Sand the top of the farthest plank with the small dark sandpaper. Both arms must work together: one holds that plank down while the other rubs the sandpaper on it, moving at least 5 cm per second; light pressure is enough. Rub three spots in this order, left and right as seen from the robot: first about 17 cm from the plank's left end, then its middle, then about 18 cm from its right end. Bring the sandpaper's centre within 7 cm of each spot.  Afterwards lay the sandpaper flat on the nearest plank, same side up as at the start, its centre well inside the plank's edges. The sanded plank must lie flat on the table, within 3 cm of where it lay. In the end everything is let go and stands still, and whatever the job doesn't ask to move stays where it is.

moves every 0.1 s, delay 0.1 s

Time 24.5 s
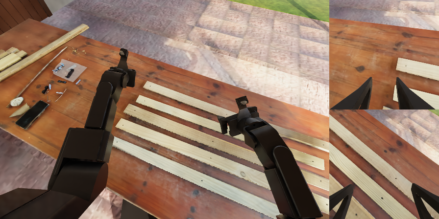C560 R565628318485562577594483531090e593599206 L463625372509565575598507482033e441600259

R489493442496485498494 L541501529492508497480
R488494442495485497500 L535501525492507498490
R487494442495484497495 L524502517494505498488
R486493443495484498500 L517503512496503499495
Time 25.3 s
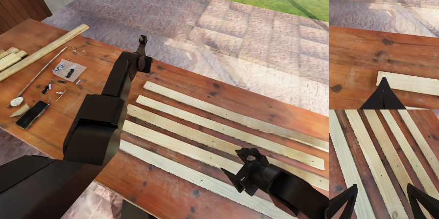C560 R554626272459573554570487570076e611576180 L481625384521573565596499470000e448591278

R487494442495484498494 L501498502
R486495440494484499500 L495497503
R486494442494484498495 L496498503
R487494441494484498500 L498500501
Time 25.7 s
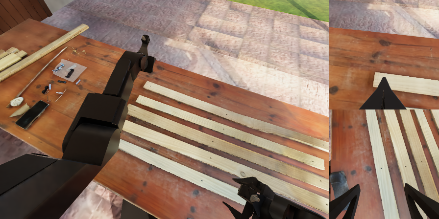C560 R548625249451578539553491585068e617564173 L483625385522573565595499469000e448590279

R486493443495484499495
R487494442493485499500
R489494454495488500500
R491494465496491500500
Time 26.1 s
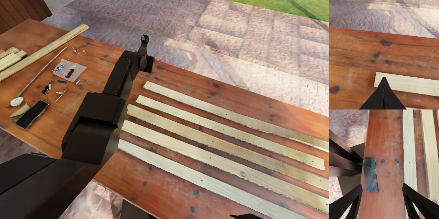C560 R543624227446582522534497594062e621554169 L482625385521573565595500470000e447590279

R495496477497494499500
R496496485498495500500
R499497492499497500500 Le495498501
R500497496 Le494498501
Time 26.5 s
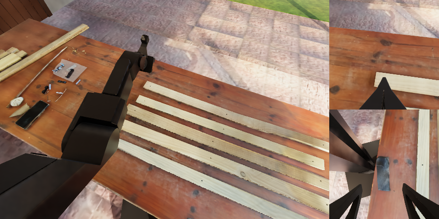C560 R541624219445582515527500596062e621551168 L482625385521573565595499470000e447590279

R500498497
R500498497
R501498497
R501498497
R500498498
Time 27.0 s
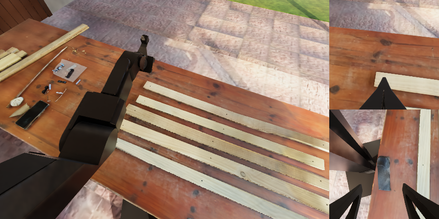C560 R541624219445582515526500597062e622551169 L482625385521573565595500470000e446589279

hold
hold
R501506500e500505500 L500506500e499507500
R500513500e500512500 L500513500e499514500
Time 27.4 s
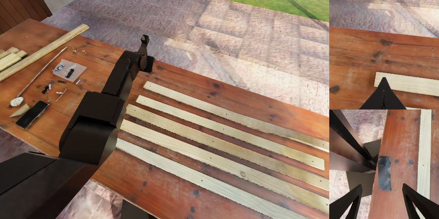C560 R541623219445582515525500597062e622551169 L482625385521573565595500469000e446589280

R501519500e501519500 L499520498e499521499
R499527501e500527500 L500524502e499528499
R501536501e499534500 L499534500e499534499
R501540502e499538500 L499538499e499538499
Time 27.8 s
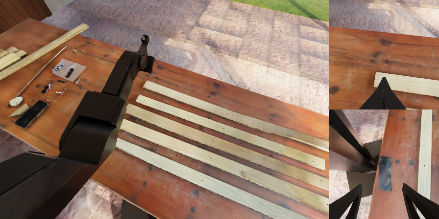C560 R540622218444582514525500597062e622550169 L482625385521573565595500469000e446589280

R502543501e500541500 L500540498e499542499
R502543504e500544499 L500540498e498546499
R501542504e500546498 L501540498e497549499
R500542505e500548497 L504541498e497553500
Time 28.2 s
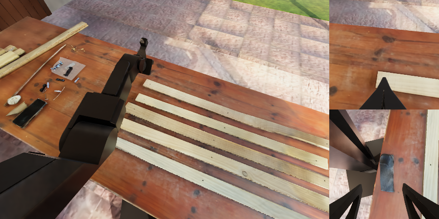C560 R541626217445582513524501597062e622551169 L480629385520573566595501470000e446589279

R500542505e501550497 L506541497e496557500
R501542504e502552497 L505540498e494560500
R501542504e503553496 L504538499e492564500
R501535504e504549496 L503532499e491561500
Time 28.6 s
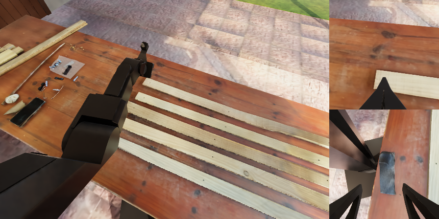C560 R541630217444582513524501597062e621553170 L480633385520573565595501470000e447589279

R500529505e504545496 L504525499e490559500
R500525505e505542496 L504520500e489557500
R500524504e505540495 L504519500e489555500
R499522505e505538495 L503518501e490553500
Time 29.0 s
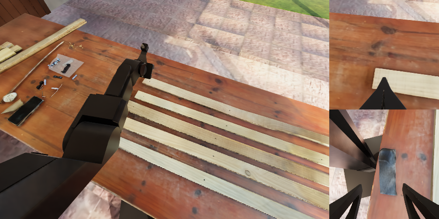C560 R541631217445583513524501597062e621554170 L480634385520574564595500470000e448589279

R499522504e504537496 L503519500e490551500
R500522504e504535496 L503520500e491549500
R501522502e504533496 L503520500e492547500
R502522503e504532496 L501520500e491545500
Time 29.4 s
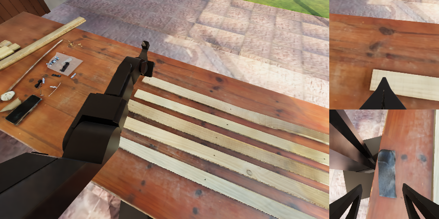C560 R540629217445582513524501597062e621554170 L482631385521574565595500470000e448589280

R502522502e504531497 L501520500e492543500
R503522503e504530497 L499520500e492542499
R502522503e504529497 L499520500e492540499
R502522503e503529498 L500520500e493538499
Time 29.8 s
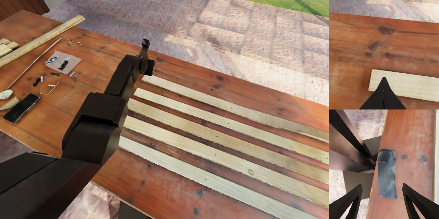C560 R540627218445582514525501597062e621553169 L482629385521574564595500470000e447589280

R502522503e503527498 L499520500e494536499
R503522502e503526498 L500520500e494534499
R503521503e502524498 L499519500e495531499
R502520502e502523499 L499518500e496529499
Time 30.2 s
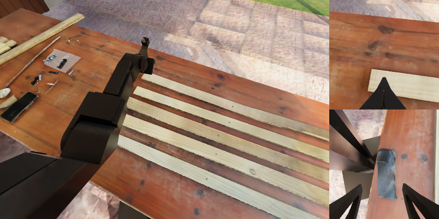C560 R540625218445582514525501597062e622552169 L482628385521574564595500470000e447589280

R502519503e501521499 L500517500e497526499
R502519502e501520500 L500517500e498523499
R502519503e500518500 L500516500e498520499
R502517502e500515500 L499515500e499517498
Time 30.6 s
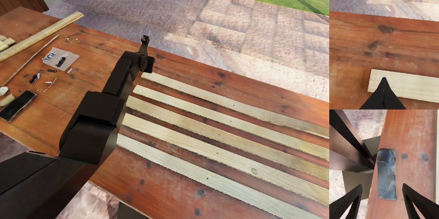C560 R540623218445582514525501597062e622550169 L482626385521573565595500470000e446589280

R502514501e500512500 L499512500e499514498
R502511502 L499509500e499511498
R502508501 L500506499
R502505502 L500503499
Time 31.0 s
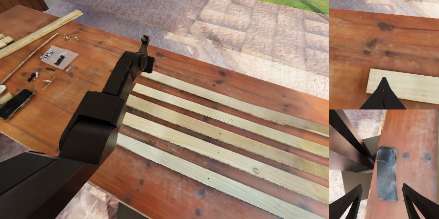C560 R540623218445582514525501597062e622550169 L482626385521573565595500469000e446589280

R502503503 L500502499
R502503502 L500502499
R502503503 L500502499
R502503502 L500502499
R502503502 L500502499
R502503501 L500502499
R502503501 L501502499
R501503501 L500502499
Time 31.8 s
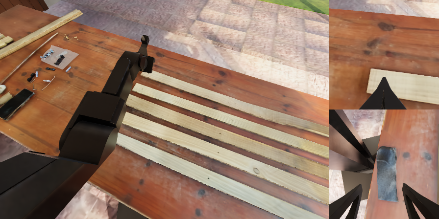C560 R540623218445582514525501597062e622550169 L482625385521573565595500469000e446589280

R501502501 L500502499
hold
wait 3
R495508504 L500509500
R490514507 L500517500499501500500
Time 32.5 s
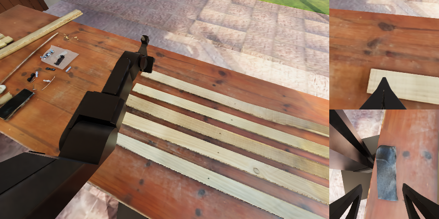C560 R541624218445583514525501597062e621552169 L482625385521573565595500469000e446589280

R482522514 L500526498496500501500
R477527513 L499527499496500501500
R482527511 L500517501
R488524506 L500509502498500501500
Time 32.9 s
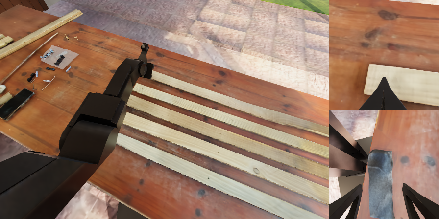C560 R536632223445582515526500597062e616562170 L481635384521575563595499470000e446589280

R494518499 L501504502
R495513499 L502502501
R496508499 L502505498498501501500
R496506500 L501507497
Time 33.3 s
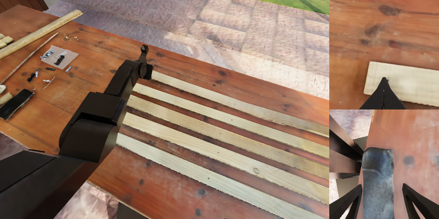C560 R535639224446583514526501597062e613567171 L480636384520575562595499470000e446588281

R495505501 L501508496498500501500
R496506500 L500511495497500501500
R496506500 L501512494497501502500e497498502
R496506500 L500513493496501502500
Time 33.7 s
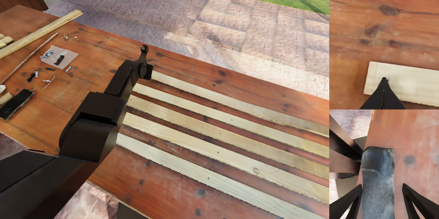C560 R535639224445583514525500597062e613567171 L480637384520576562595499470000e446588281

R496505499 L501512494496501501500
R496506499 L500511494497500501500
R496506499 L500511494497500501500
R496506499 L500511494497501501500
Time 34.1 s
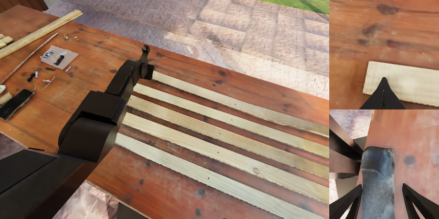C560 R535639224445583514525500597062e613567171 L481637384520576562595500469000e446587282

R496506499 L500511494
R496506499 L500511494
R496505499 L500511494
R496506499 L500511495
R496506499 L500511495
R496506499 L500511494
R496506499 L500511494
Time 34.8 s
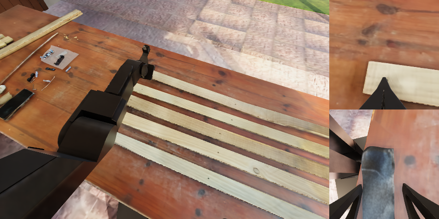C560 R535639224445583514525500597062e613567171 L481637384520577561595500469000e446587282

R496506499 L500510494
R496506499 L499510494
R496505499 L500510494
R496504499 L500510494
R496504499500499500468 L500510494
R496504499500499500468 L500510494
R496504499500500501482 L500510494
